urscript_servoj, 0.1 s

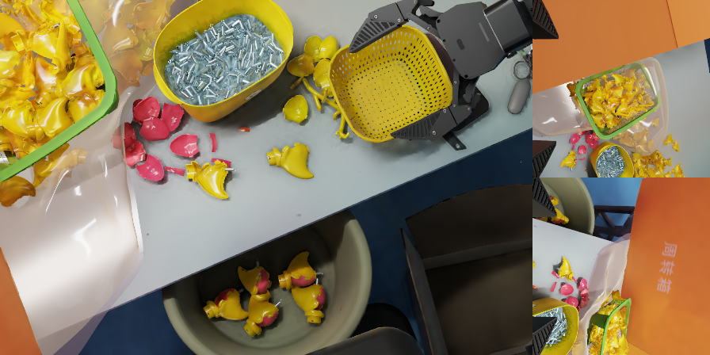R joints -7 -45 -13 -120 -18 23 96, 383 -193 261, 1 85 -53, 97 11 19, 108. L joints -25 138 12 -95 141 79 -3, 371 345 524, 52 -15 -84, -26 -97 2, 108. Camera 150 16 1026, 23 -8 -97, -34 -94 0
servoj([-0.1196, -0.7823, -0.2329, -2.0862, -0.3188, 0.4077, 1.6775]) # right
rq_move(0) # right
servoj([-0.4379, 2.4018, 0.2032, -1.6645, 2.4555, 1.3861, -0.0601]) # left
rq_move(0) # left

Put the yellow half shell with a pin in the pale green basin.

servoj([-0.2461, -0.8483, -0.0128, -1.9637, -0.3578, 0.2427, 1.7021]) # right
